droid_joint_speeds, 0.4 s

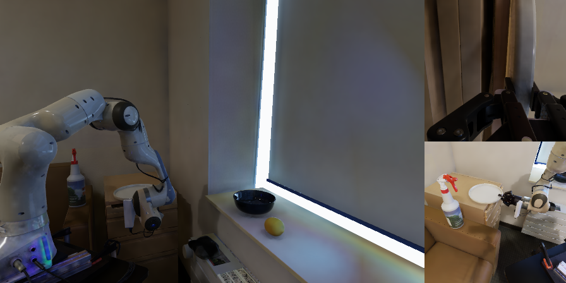R joints -3 63 -2 -108 126 95 -83, 645 145 12, 65 76 -1, 1 0 100, 21. Camera -398 -782 516, 89 43 -14, 43 -90 0

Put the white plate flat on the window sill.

[-0.04, -0.29, 0.00, -0.24, -0.05, 0.03, 0.04, 1.00]
